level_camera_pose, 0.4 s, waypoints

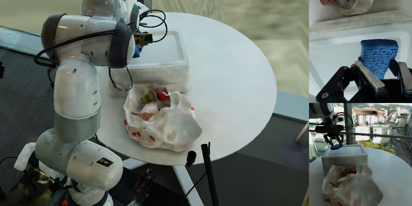R -83 974 1098, 8 98 20, -100 7 6, 55. Camera 1200, 1 77 63, 100 -1 0
R479743525508598520400507506055

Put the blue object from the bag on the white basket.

R471743539499594534400501494015
